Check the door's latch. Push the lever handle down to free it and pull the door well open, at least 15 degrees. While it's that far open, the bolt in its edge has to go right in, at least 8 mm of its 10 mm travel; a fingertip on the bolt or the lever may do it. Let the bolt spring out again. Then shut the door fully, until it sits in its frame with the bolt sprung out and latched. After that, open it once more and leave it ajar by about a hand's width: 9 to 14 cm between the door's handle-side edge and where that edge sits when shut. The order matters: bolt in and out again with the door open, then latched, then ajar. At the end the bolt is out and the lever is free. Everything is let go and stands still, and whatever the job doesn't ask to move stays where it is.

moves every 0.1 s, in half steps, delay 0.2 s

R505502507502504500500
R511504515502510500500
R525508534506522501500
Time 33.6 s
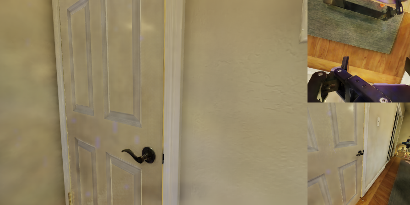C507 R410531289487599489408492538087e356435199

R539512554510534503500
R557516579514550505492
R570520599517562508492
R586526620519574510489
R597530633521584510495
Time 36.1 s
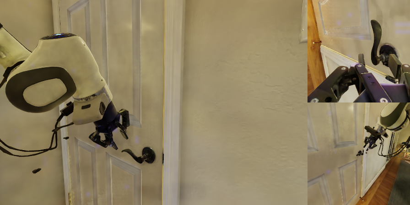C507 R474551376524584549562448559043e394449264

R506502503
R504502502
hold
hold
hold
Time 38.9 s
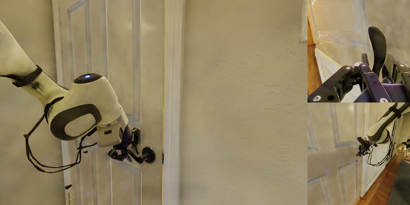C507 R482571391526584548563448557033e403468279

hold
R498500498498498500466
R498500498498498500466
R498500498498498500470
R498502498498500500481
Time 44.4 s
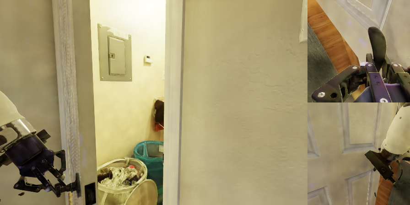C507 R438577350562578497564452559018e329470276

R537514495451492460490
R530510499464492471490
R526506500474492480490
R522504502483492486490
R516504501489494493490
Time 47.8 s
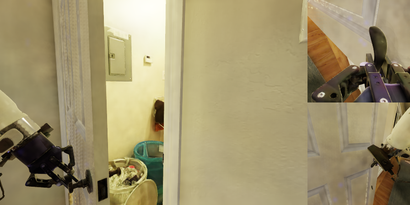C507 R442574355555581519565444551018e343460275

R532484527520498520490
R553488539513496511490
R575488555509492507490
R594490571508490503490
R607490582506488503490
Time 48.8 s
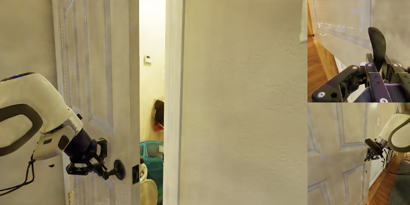C507 R459573369536585538566448554018e382453273

R585494584504492500490
R573494577504494500490
R559494563
R546494552504500502490
R538494544
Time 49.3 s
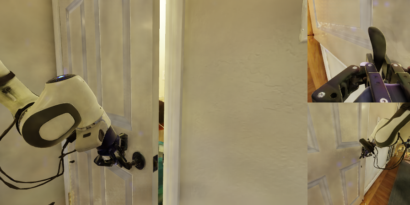C507 R474573382532585542559447561018e395461278

R533494539506502505490
R531494537506502505490
R531496537506502505490
R531496537504502502490
R531496537
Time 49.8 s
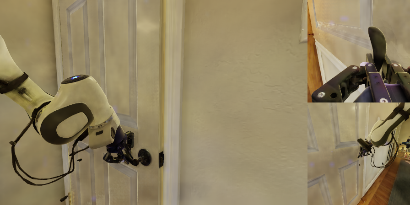C507 R479573387531585543557447563018e399466280

R531496537
R529496537504502504490
R527496535506504505490
R525496532506504505490
R520496526506506505490
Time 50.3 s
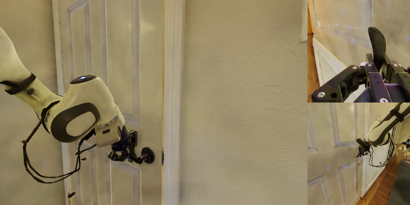C507 R482573391530585543555447565018e401468281

R516496522504506504490
R513496517506508503490
R507496511506508503490
R500496502506510503490
R493496493506512503490
R487496487506514503490
R482496480506516505490
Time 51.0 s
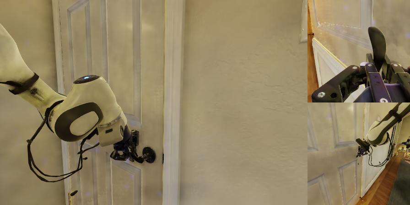C507 R483573391530585544555447565018e401469281

R482496480504516504490
R483496482503514506490
R485496485503514506490
R485496485503514506490
R485496485503514508490
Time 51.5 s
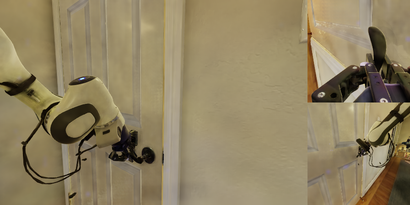C507 R482573391531584544554446564018e401469281

R485496485503514508490
R485496485503514508490
R485496485503514508490
R485496485503514508490
R485496485503514508490
R485496485503514508490
R485496485503514508490
R485496485503514508490
R485496485503514508490
R485496485503514508490
R491500489498512502490
R495502493494512495490
R500510496483510482490
R504516496474510472490
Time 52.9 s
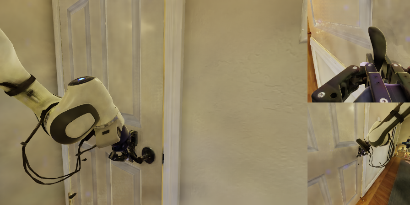C507 R482573391533584544554445564018e399469282

R507518495469510463490
R507520495466510457490
R509522493464510455490
R511520491464510453490
R511518491466510455490
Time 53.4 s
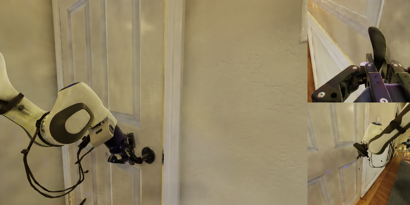C507 R483576390551581530542447574018e386475290

R514516497470510455490
R514512501481508466490
R512508505488508475490
R502504498497510486490
R491504489501512490490
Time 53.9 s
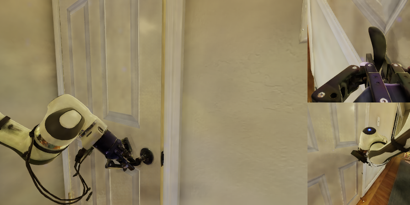C507 R483579387568572514531454583018e371486297

R476502474503516494490
R463502461502518496490
R448498451512522505490
R437494446519524516490
R427490445532524529490
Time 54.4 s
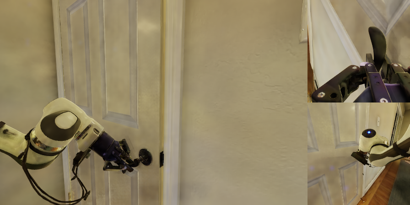C507 R482579384572568511530455584018e366487297

R420484447542524542490
R422480453548522548490
R426476455549520555490
R437474466551516557490
R448472473551514557490
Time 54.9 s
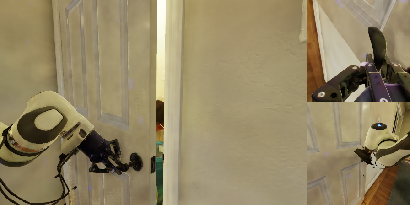C507 R473577377563576517544448573018e365475292

R461474483546512550490
R471476487538510542490
R479484490526510528490
R485488493517508518490
R490492495509508509490
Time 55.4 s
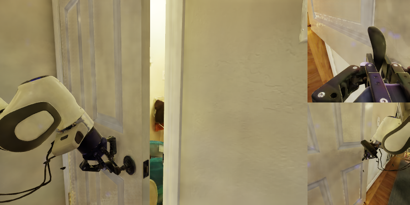C507 R466573374540584536561446558018e382458279

R492494495507508507490
R494494497508508505490
R494494497508508505490
R496494498506508505490
R496496500504506504490
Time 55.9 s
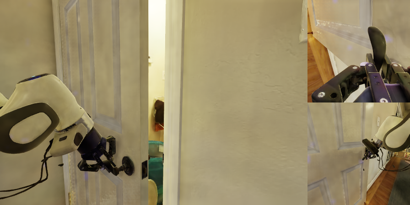C507 R465573374537585538563447556018e386456276

R500496502504506504490
R500496502
R502496502
R502498502
R502498504
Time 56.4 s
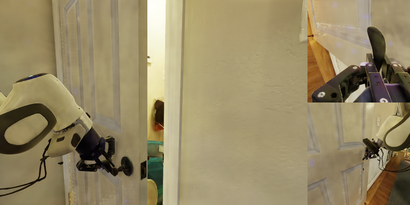C507 R465572373537584539566447553017e386455275

R502498504
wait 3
R502498502500502500525
R502498502500500500525
R502498502500500500525
R498510498498500500516
R494522495496500502507
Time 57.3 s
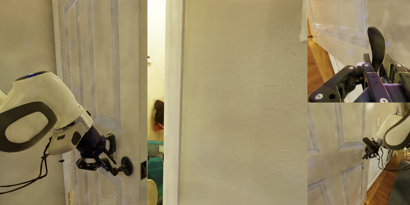C507 R465571374537584540566446552026e386455275

R493526493
R494524495
R494520497
R496512500
R498504502
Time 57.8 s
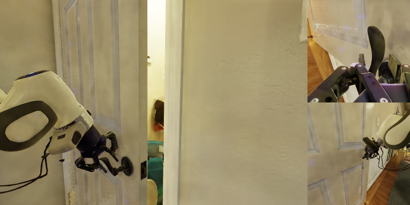C507 R465571373537584540566446552043e386455275

hold
R500496504
R498490500
R496482496
R489464487
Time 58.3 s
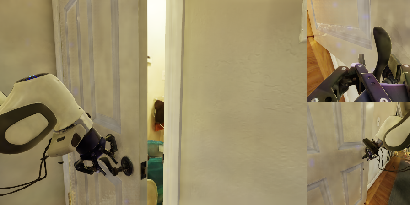C507 R465573373536585539567447553043e386455275

R482446478
R469428463
R460416452
R453408444
R449408437
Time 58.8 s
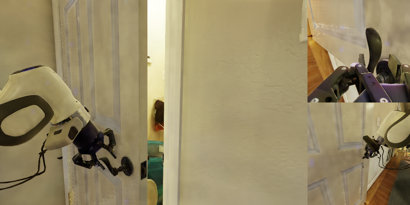C507 R463566373538584539566446552043e382452273

R449416439500500504540
R453426442500500504540
R460446452500498504540
R467462461500498504531
R476478472500498504522
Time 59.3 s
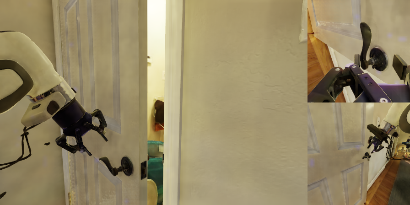C507 R458551367539584539566445552056e375443262

R484488478500498504512
R489492485
R493494489
R495492492
R495492493
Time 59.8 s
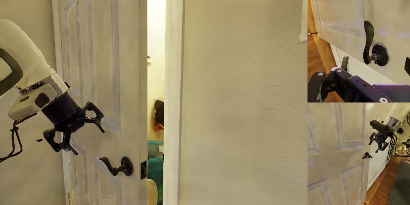C507 R455548363538584538566447552087e374440256

R495492493
R495494493
R496496496
hold
hold
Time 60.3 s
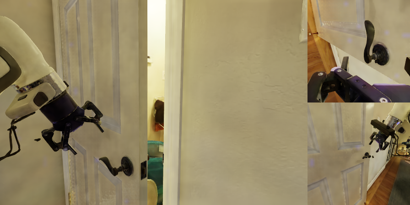C507 R454547362537584539566447553087e374439254

hold
hold
hold
hold
hold
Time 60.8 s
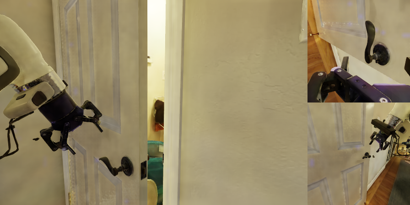C507 R454546361536585539567447553087e375439253

hold
hold
hold
hold
hold
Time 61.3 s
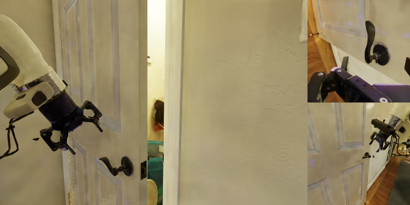C507 R454546361536585539567447553087e375439253

hold
hold
hold
hold
hold
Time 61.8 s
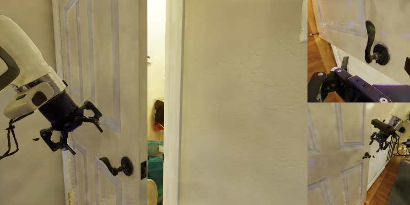C507 R454546361536585539566447553087e375439253

R502498502
R502498504
R502498504
done
